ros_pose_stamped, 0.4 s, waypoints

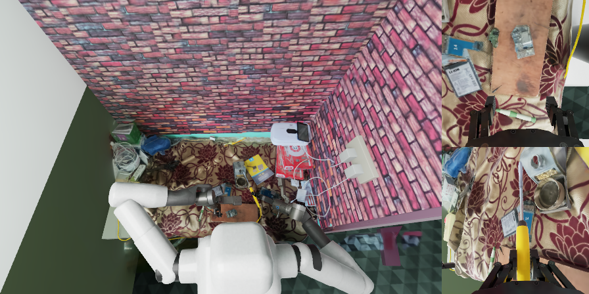R 311 -147 146, 52 65 -54, 2 -65 -76, 16. L 241 48 174, 0 -22 -97, -100 1 -1, 62. Camera 46 36 1285, 45 -1 -89, -6 -100 -2
right_pose: {position: {x: 0.3113, y: -0.1471, z: 0.1457}, orientation: {x: -0.872, y: 0.107, z: -0.251, w: 0.406}}
right_gripper: {position: 0.0159}
left_pose: {position: {x: 0.2414, y: 0.0479, z: 0.1744}, orientation: {x: 0.698, y: -0.707, z: 0.081, w: 0.078}}
left_gripper: {position: 0.0624}

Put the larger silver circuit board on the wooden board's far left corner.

right_pose: {position: {x: 0.3055, y: -0.1762, z: 0.1211}, orientation: {x: -0.875, y: -0.030, z: -0.290, w: 0.386}}
right_gripper: {position: 0.0000}
left_pose: {position: {x: 0.2414, y: 0.0483, z: 0.1743}, orientation: {x: 0.698, y: -0.707, z: 0.081, w: 0.078}}
left_gripper: {position: 0.0614}
